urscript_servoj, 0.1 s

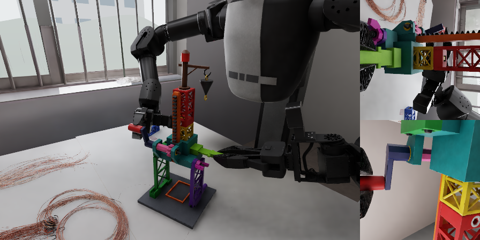R joints 107 -130 -56 -99 26 16 -57, 482 -65 235, 59 77 23, -25 -9 96, 21. L joints -16 78 -65 -114 44 -25 -17, 327 110 176, 36 -90 -25, -93 -37 0, 18. Camera 712 435 479, -57 -73 -38, -79 61 1
servoj([1.8719, -2.2617, -0.9789, -1.7335, 0.4484, 0.2869, -1.0035]) # right
rq_move(198) # right
servoj([-0.2766, 1.3584, -1.1308, -1.9825, 0.7676, -0.4383, -0.3020]) # left
rq_move(206) # left

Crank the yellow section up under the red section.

rq_move(239) # right
servoj([-0.2878, 1.3392, -1.1257, -1.9945, 0.7623, -0.4172, -0.2906]) # left
rq_move(248) # left
